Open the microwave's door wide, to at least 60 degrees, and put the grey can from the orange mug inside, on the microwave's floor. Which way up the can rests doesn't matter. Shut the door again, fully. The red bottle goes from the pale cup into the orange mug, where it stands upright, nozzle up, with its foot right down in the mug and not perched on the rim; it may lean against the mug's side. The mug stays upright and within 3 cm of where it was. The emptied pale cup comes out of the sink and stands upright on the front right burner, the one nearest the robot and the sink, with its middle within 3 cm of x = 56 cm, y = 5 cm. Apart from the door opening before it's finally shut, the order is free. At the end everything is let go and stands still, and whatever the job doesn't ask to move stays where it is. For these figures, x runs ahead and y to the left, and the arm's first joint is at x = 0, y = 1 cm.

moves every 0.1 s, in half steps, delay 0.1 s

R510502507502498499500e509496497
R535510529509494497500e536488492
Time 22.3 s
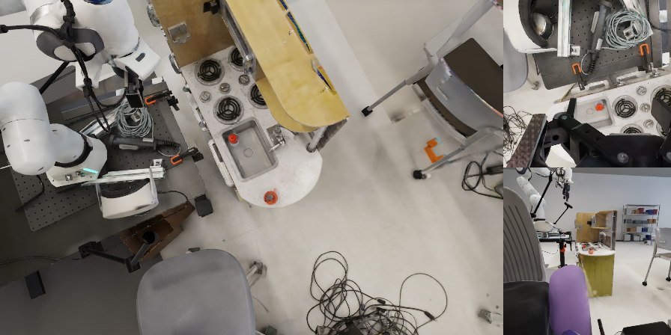C578 R422706347488599490484508598088e318631313

R575524562520486496500e575476485
R616542600529480492500e624464485
R651564629536476492500e670460499
R677586649534476489500e701462527
R694604654527478485500e713472564
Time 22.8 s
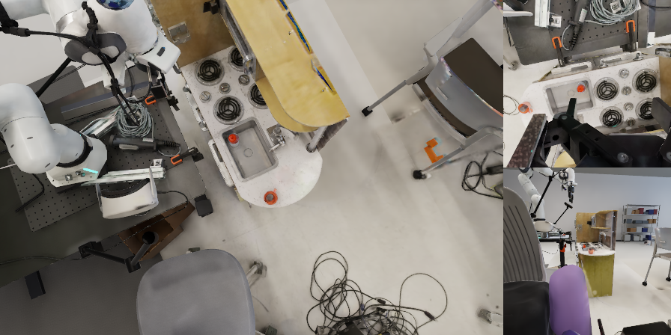C578 R437712360496600503476496597088e331628311

R698616647516482480500e706488601
R694616633506484473500e683506628
R681602615500484466500e647520642
R659580596494484465500e611528638
R630554574493486467500e576530615
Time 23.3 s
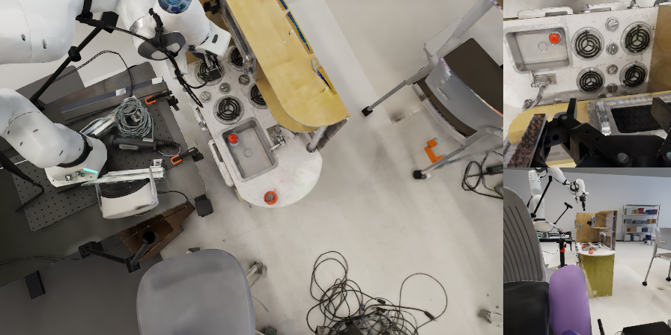C578 R470734384512599512464493593088e362626326

R593526553495490475500e544524584
R557502534499492483500e518514551
R530488519500494492500
R517484507504496495500
R510484501
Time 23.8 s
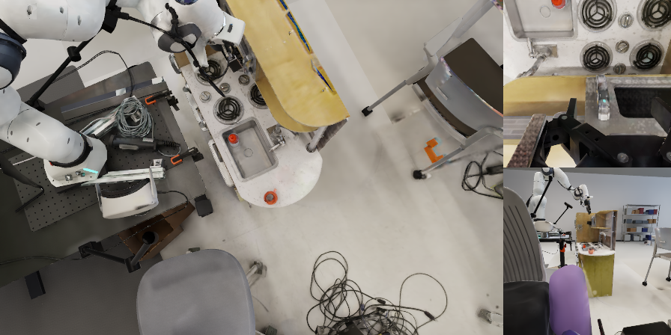C578 R483741392523597508459502591088e371630341

R508486502
R505488504
R503490505
R499492504
R497494503
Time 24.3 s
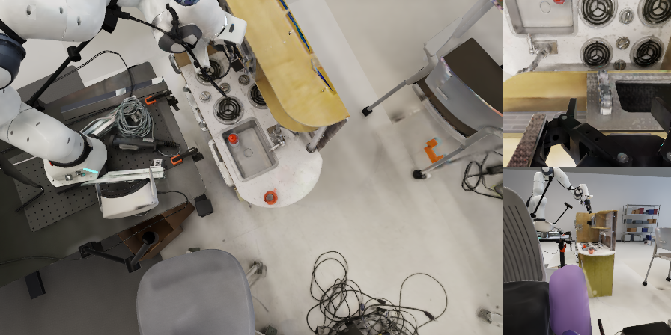C578 R485739392524597510458501591088e371630341

R496496501
R496498501
R496498499
hold
hold
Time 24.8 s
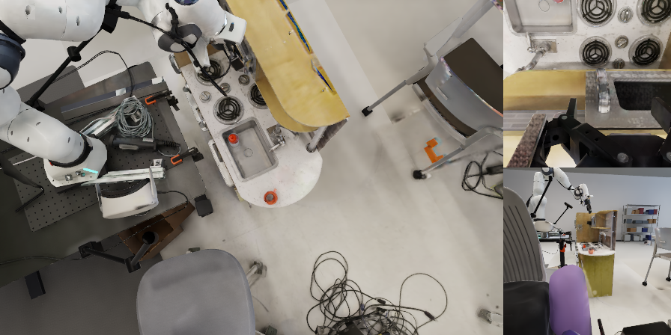C578 R485739393524596510458501591088e371630341

R496502499
R496502499
R496502499
R496502499
R496502499
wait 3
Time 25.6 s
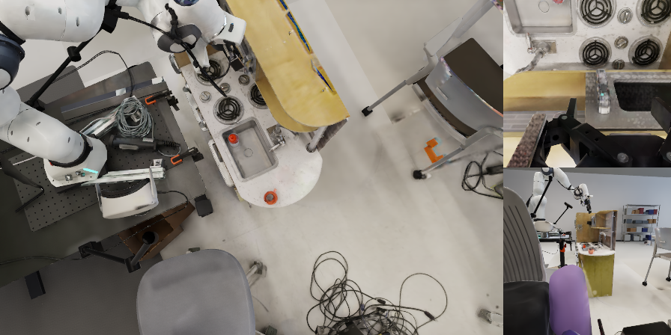C578 R485739393524596511458501591088e371630340

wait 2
R519524508500500500488
R537550515500502500488
R551572519499502498468
R565592520495502496479
R562584516492502498471
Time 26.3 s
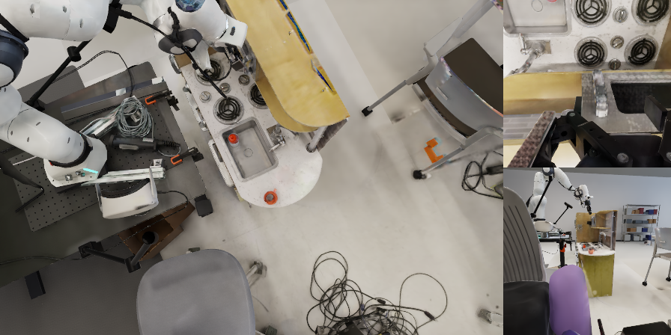C578 R485743394523596514458497591068e373631343

R554570514492500498487
R541544510494500498491
R529526509
R521512506
R519508506
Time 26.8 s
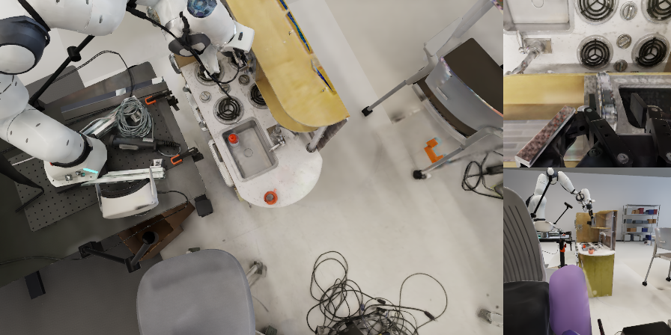C578 R490752395524597511458500591046e378636351

R518508503
R518510503
R518510503
R516510503
R514510502
R510510503
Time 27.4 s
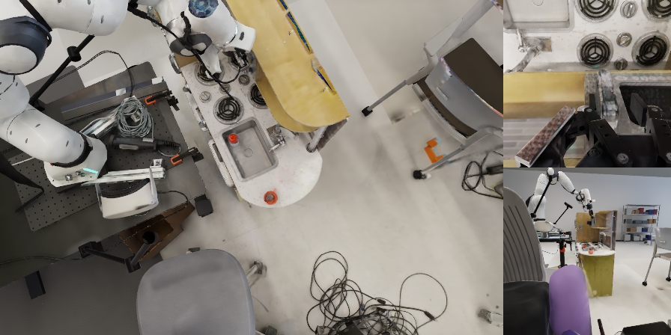C578 R491752396524596511458500591046e379636352

R505508504
R503502503
R500498500
R498496499
R496496499
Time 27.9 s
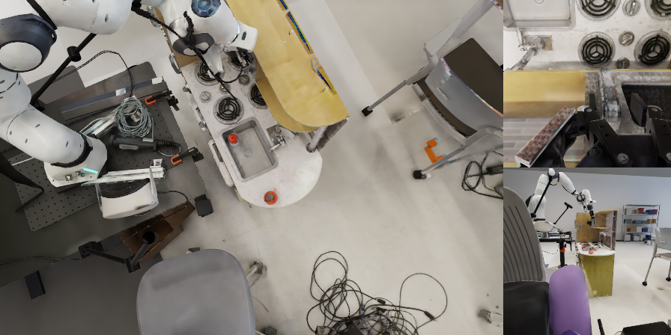C578 R493753396524596510458501591046e380637353

R496496499
R496496499
R496496499
R496496499
R496496499
R496496499
R496496499500500500460
R496496499500500500460
R497498497499500502460
R497498497499500502471
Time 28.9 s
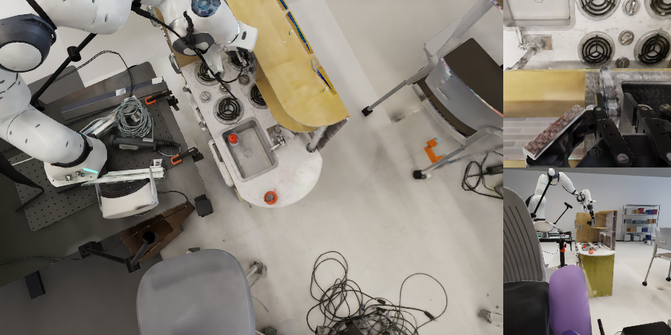C578 R493753396524596510458501591026e380637353

R500500500500500500478
R500500500500500500478
R500500500500500500478
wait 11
R460506488498504506490
R417514477495510511490
R371516470493516517490
R333518465492520521490
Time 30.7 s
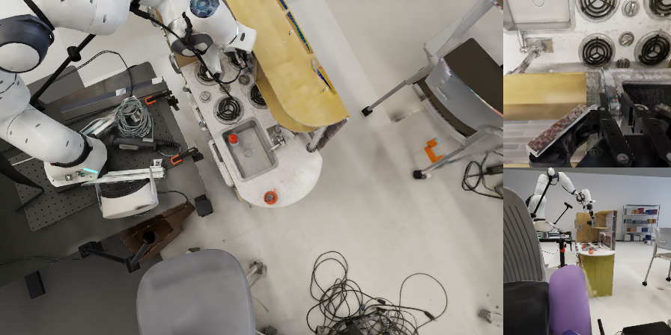C578 R490753395524597510461500592023e378636351

R321516471492518521490
R322514482494518521490
R345510493495514517490
R368506502495512515490
R417502506497508510490
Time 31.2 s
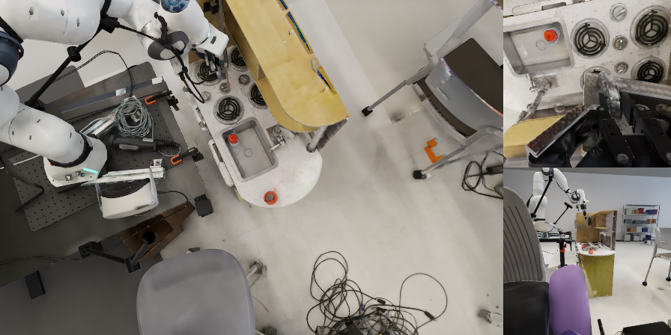C578 R467753392517599504474500597024e369629341

R458498508
R481498507
R488498505
R488498505498498501514
R488498505498498501514
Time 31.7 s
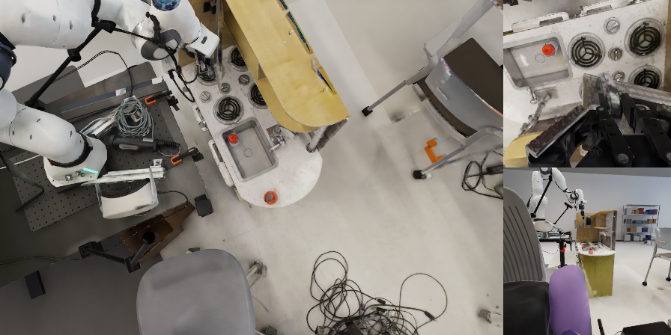C578 R461753392514599504477499597025e367628337

R488498505498498501514
R488498505498498501510
R494498500
R500498494
R502496492
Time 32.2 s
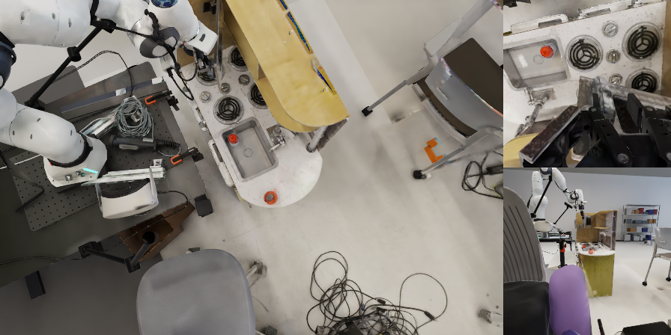C578 R459753394513599504476500597039e367628337

R504496495
hold
hold
hold
R503458505
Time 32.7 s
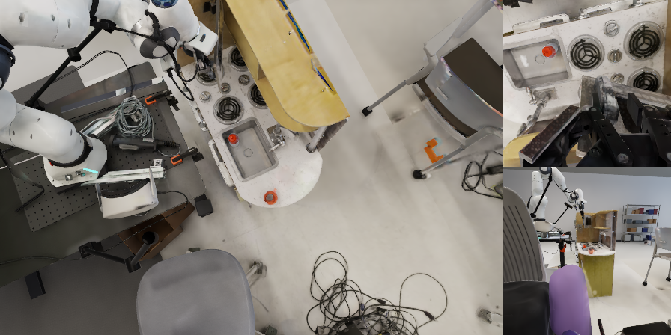C578 R460753393513599503476500597039e366628335

R504412507499500504500
R516358509499502510500
R526318510500504513500
R563332527500512521493
R595366545498518527493
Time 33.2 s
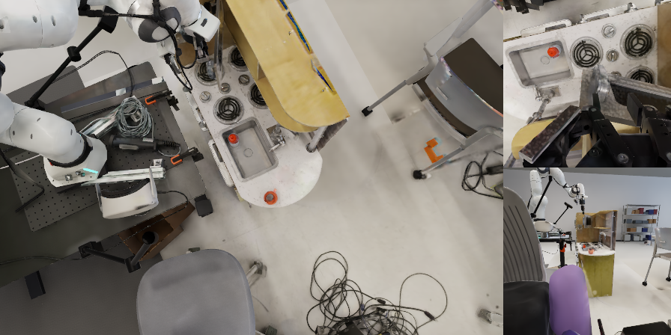C578 R461734393508600501479500598038e365627331

R612456586497518537474
R629540620496512543480
R604638592489508538474
R573710549483506535489
R523714513486504527493
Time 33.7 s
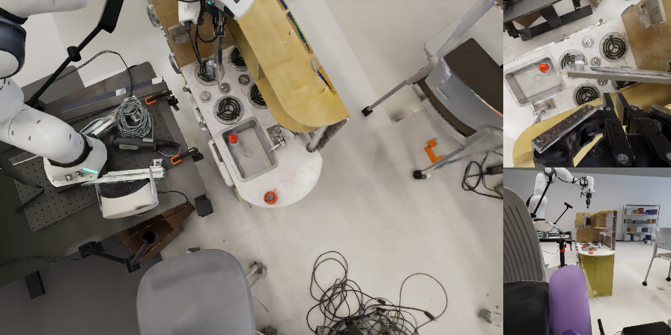C578 R474723403485599505495494600008e374634349

R483674495494502521500
R449590503504502514500
R427532520510504507500
R406508535517514505496
R385504543519526506514
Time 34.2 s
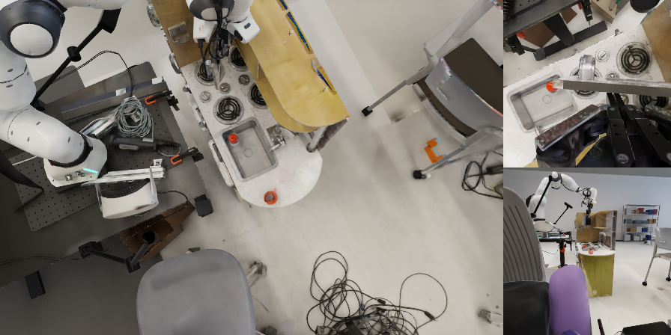C578 R470747401473596496499504600005e381643362

R367508554523536507500
R356514561524542509500
R366512572527540506491
R378506580530536505486
R408500577527526500487
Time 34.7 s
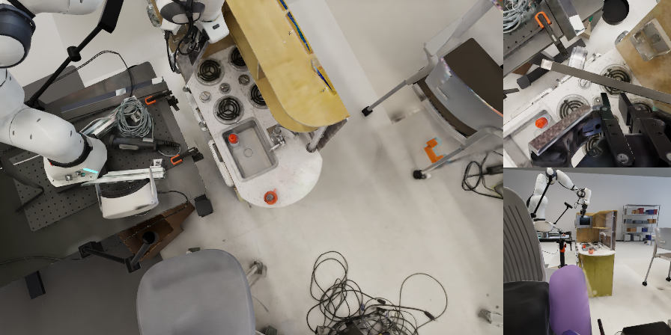C578 R448747410470595511519495598012e372634352

R433496570525520499500
R467494553518512497500
R493494538514508496500
R505500525509506497496
R507504519507506498514
